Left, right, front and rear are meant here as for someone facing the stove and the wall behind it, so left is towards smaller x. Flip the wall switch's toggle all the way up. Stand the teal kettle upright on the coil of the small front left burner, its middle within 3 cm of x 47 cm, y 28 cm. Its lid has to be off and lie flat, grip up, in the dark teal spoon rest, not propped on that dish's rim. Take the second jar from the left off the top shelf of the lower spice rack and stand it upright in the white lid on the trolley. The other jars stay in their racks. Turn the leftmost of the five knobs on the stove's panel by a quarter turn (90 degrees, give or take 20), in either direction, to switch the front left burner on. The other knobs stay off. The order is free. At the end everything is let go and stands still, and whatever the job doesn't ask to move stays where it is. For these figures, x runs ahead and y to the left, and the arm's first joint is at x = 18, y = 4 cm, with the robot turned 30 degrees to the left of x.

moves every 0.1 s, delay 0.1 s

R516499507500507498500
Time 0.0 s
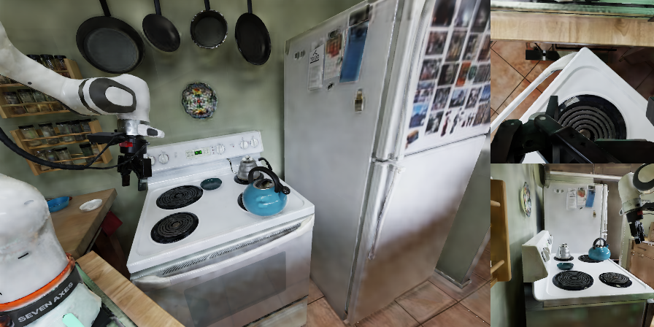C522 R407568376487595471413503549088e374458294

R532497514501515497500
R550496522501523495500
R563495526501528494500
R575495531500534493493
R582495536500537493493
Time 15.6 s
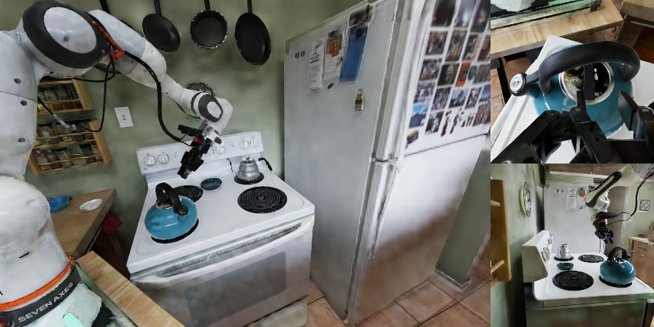C522 R433574412444570456438499578039e410470356

R502498500
R502499500
hold
hold
hold
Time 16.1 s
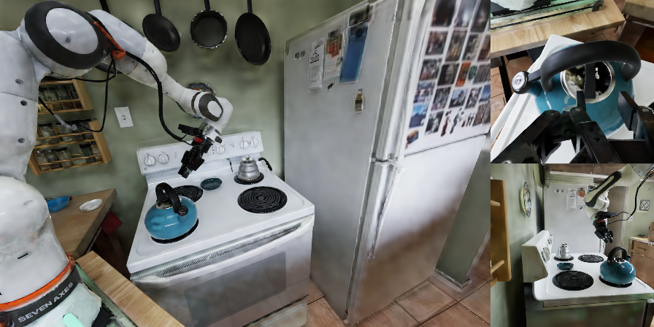C522 R434573412445571456437500578039e411470356

hold
R494511496
R489521491
R482533485
R477543481
R476542480
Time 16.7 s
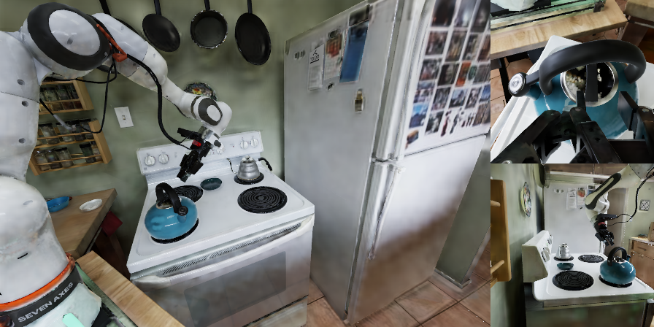C522 R431579409444569454437501578039e411471357

R477536481
R479528484
R481522486503501499500
R483517488504501499500
R484514490504501499500
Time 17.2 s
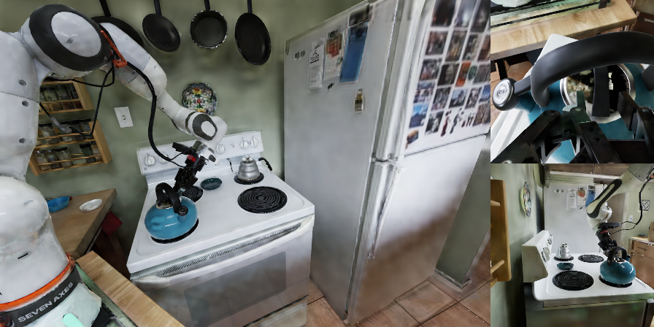C522 R426590404445569453437502577039e410471357

R487509493504501499500
R489504495504501499500
R491501497505502499500
R492500498505502499500
R493499498505502499500
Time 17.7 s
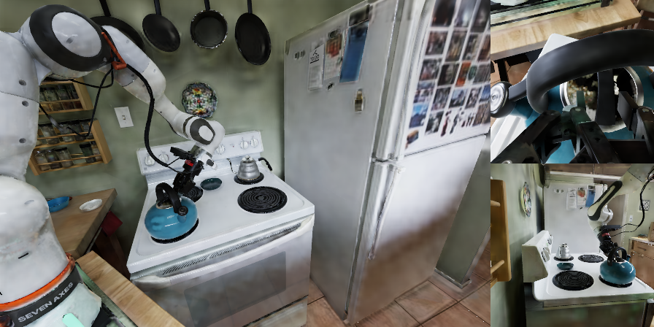C522 R424593402445569452436503577039e410470357

R493499498504502499500
R493499498504501500500
R494499497
R497500498
R499501498
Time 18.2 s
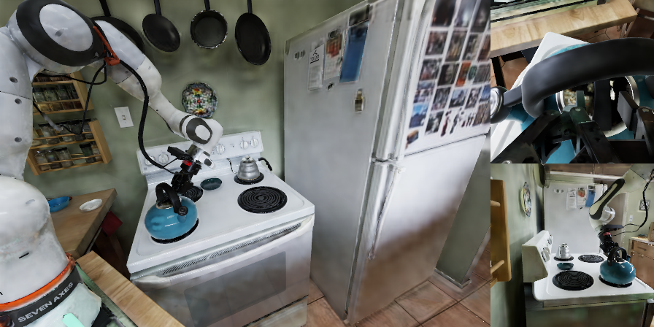C522 R422592402445571456437500578039e408469354

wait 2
R501501502
R501501502
R501501502
R501501502
R501501502
R501501502
R501501502
R501501502499500500460
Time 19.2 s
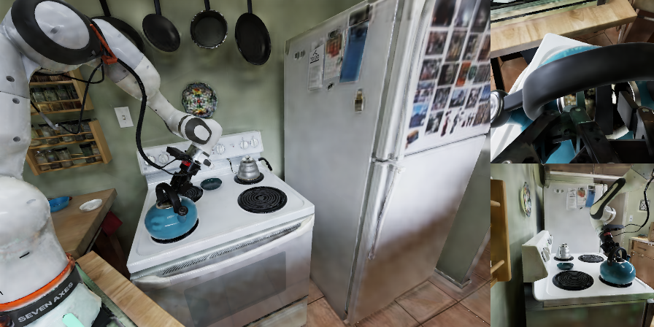C522 R422592401445571456437499578039e408468354

R501501502499500500460
R501501502499500500464
R501500501499500500474
R501500501499500500482
R500500500499500500482
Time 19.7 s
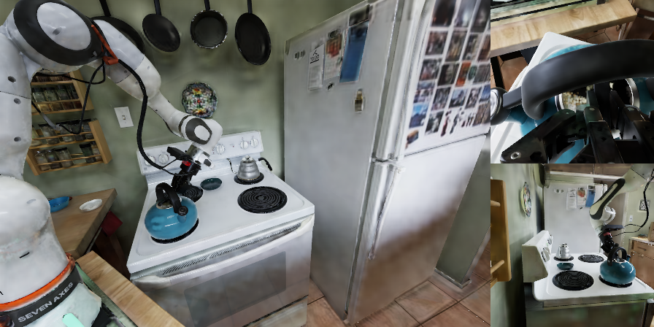C522 R422593402445571456437499578018e408468354

R500500499499500500482
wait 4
R500493499
R500487499
R500482499
R501478500
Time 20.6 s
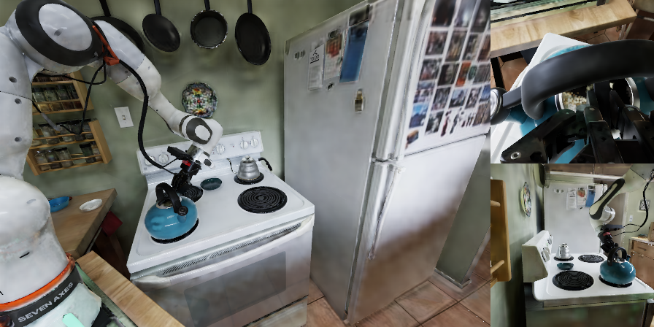C522 R422592402444570456437500578018e408469355

R511480507
R520483513
R537486525
R551490535500502499490
R555497547499511500490
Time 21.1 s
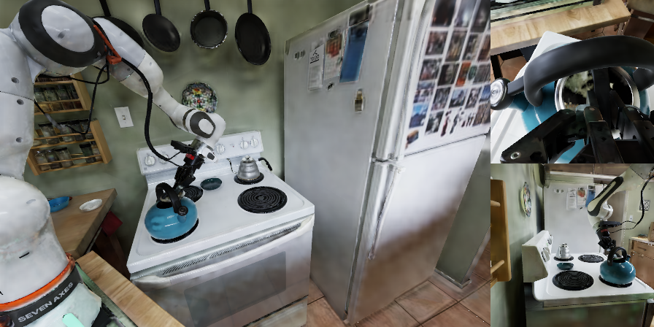C522 R429587409445571457438499578018e411471357

R555502556498521500490
R540506558498531501490
R528507556499538502490
R515506550499541502490
R508505546500543501490
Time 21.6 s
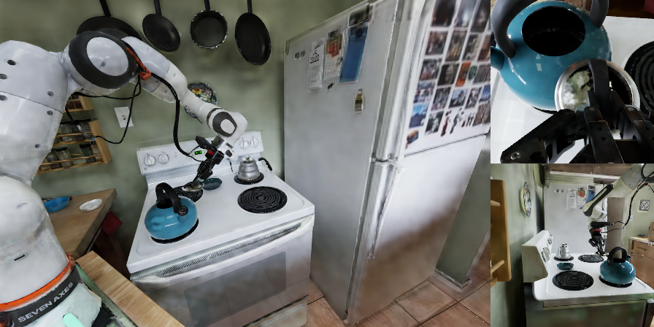C522 R442590428432570479470500596018e419481364

R504503543500543500490
R501503539500543499490
R498502531500540499490
R496499524500537499490
R495495516500530499490
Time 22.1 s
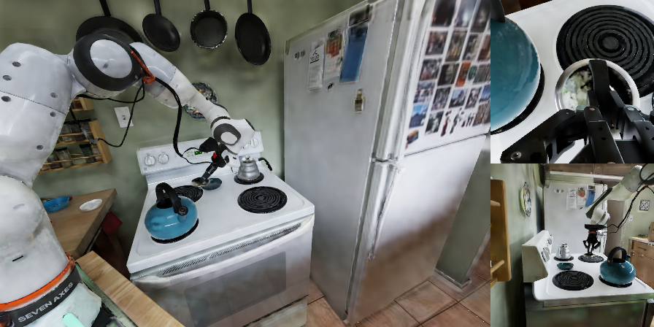C522 R444595445430570514521501598018e421481364

R494493512500526499490
R493492508500521499490
R494492506500518498490
R495491501501513498490
R495491498501509499490
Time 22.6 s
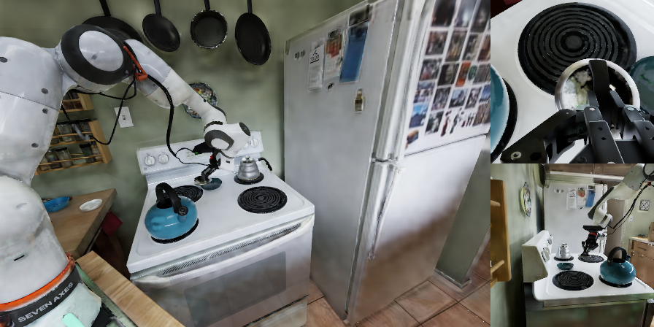C522 R443596451436570530543501590018e418478362

R496490495501506499490
R497490495501504499490
R498490495501504499490
R498490495501504498490
R497491495501503499490
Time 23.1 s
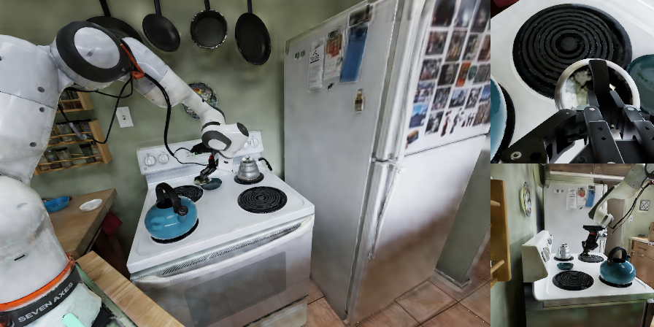C522 R443595451437571533546501589018e417476361

R496493495
R497496497
hold
R501502500
R502503501
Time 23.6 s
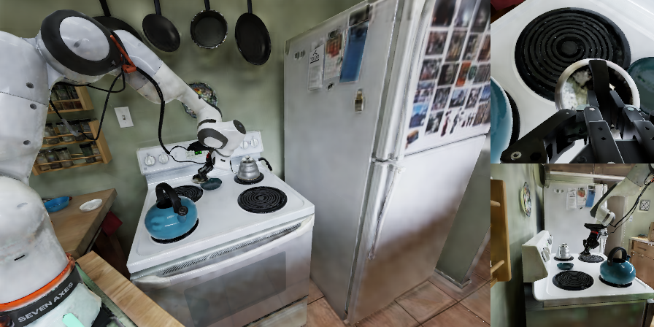C522 R442593450438571534548500588018e415474358

R502503502
R502502502
R502502502
R502502502
R502502502
R502502502
R502502502
R502502503
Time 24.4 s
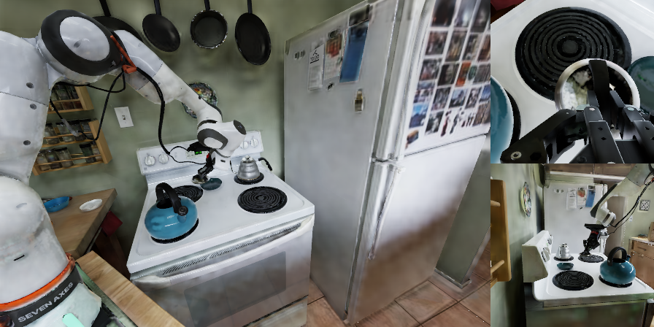C522 R442593449438571534548500588018e416474358

R502501503
R501500502
hold
hold
hold
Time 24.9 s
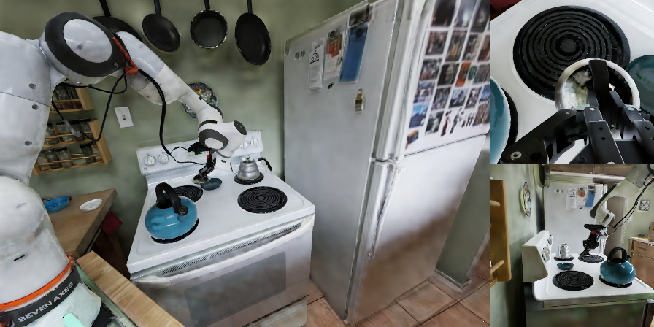C522 R443594450438571534548500588018e416475359

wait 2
R500504512500504500490
R501510524500508500490
R503520544499515500490
R505529559498521500490
R505534567498523499490
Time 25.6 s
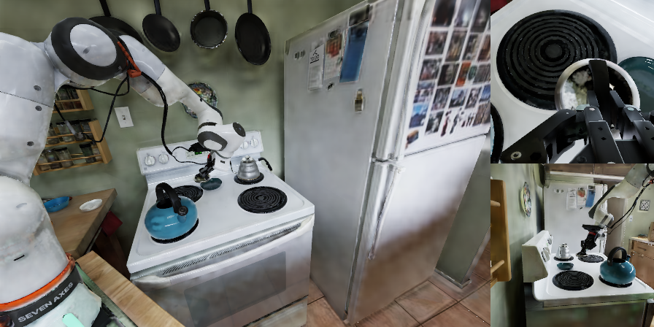C522 R443596460442569543558499581018e416478362

R505536569498524499490
R505535561497521499490
R506533552497518500490
R507530536498513500490
R508528524499509499490
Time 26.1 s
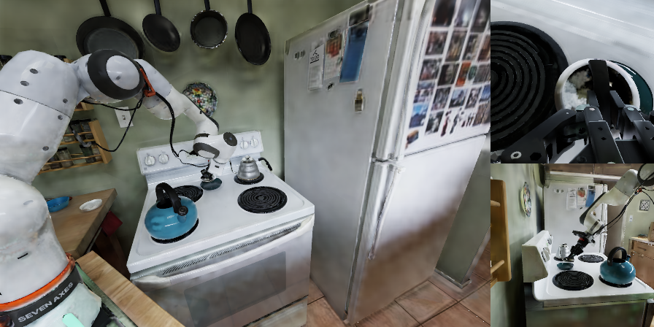C522 R443608481453570554576500565018e417487372

R507526514499506499490
R506524508499504499490
R504522505
R503520504
R502514503
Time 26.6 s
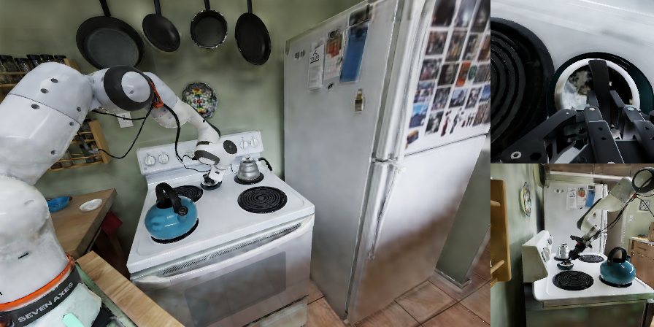C522 R444616483455570556579502561018e418493376

R502509503
R502504503
R502502502
R502501502
R502502501
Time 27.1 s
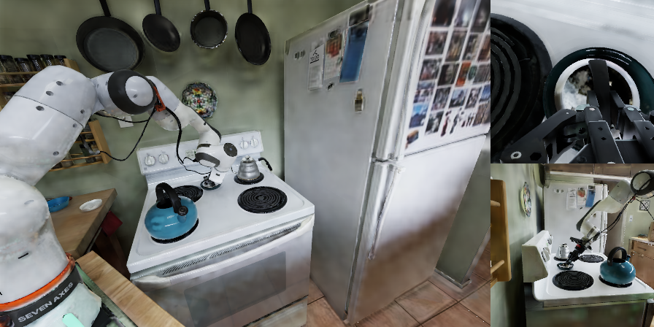C522 R445618484456570556579502561018e419495377

R501502500
hold
hold
hold
hold
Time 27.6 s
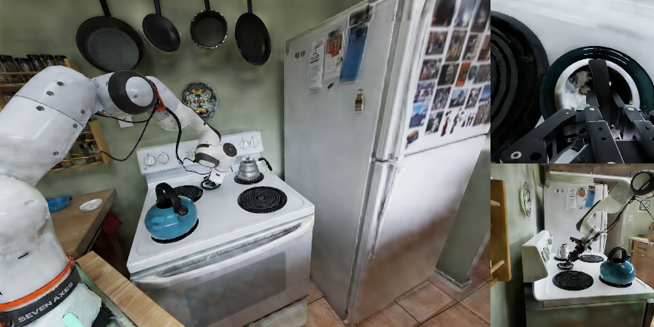C522 R445619484457570556579500561018e419495377

hold
hold
R499500500499500500524
R499500500499500500524
R500500499499500500524
R500500499499500500515
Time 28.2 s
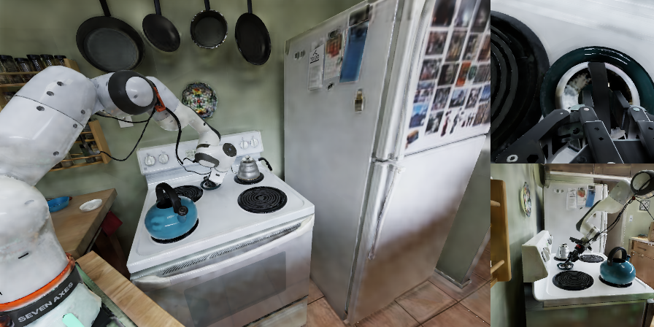C522 R445619484457570556579500561035e419495377

R501500499499500500506
hold
hold
hold
hold
hold
